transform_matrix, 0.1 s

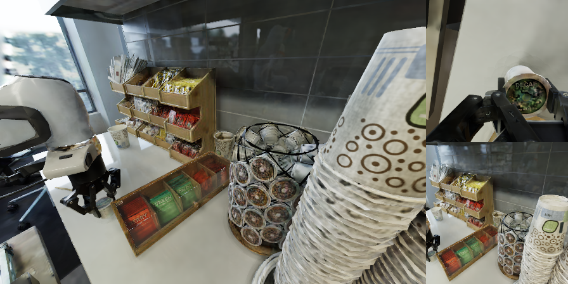R 309 -51 49, -2 -2 -100, 97 26 -3, 44. Camera 251 -486 414, 70 53 -47, 59 -81 -2
matrix: -0.260 0.965 -0.022 0.309 0.965 0.260 -0.018 -0.051 -0.012 -0.026 -1.000 0.049; gripper: 0.044

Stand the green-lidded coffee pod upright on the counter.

matrix: -0.258 0.966 0.001 0.313 0.966 0.258 -0.004 -0.047 -0.004 0.000 -1.000 0.035; gripper: 0.004
